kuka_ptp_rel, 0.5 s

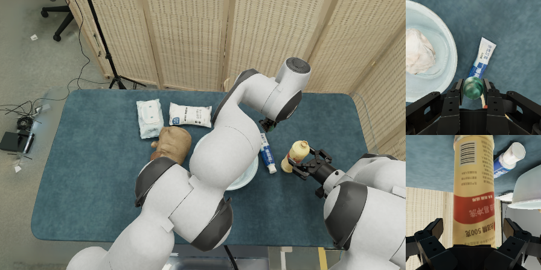R joints 0 15 -26 -146 110 115 -21, 519 -315 140, 75 56 -37, -60 80 0, 85. L joints -47 38 13 -75 -9 112 -116, 585 -188 224, 0 1 -100, 63 -78 0, 27. Camera 42 32 1122, 47 3 -88, 8 -100 1

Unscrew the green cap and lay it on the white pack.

R: PTP_REL {A1 -0.64, A2 -1.04, A3 -0.70, A4 -0.76, A5 -1.47, A6 -0.18, A7 0.16}
R: GRIP(85.0)
L: PTP_REL {A1 4.34, A2 -0.98, A3 0.03, A4 -4.56, A5 -0.25, A6 3.60, A7 8.65}
L: GRIP(0.0)
